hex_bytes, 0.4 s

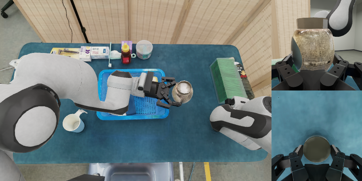R 446 786 148, 1 100 1, 98 -1 -21, 59. L 212 630 247, 96 -12 -24, -24 0 -97, 82. Camera 826, 2 92 39, 100 -2 0

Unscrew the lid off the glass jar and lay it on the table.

8057F67FE800800800C767FE804800800800800829
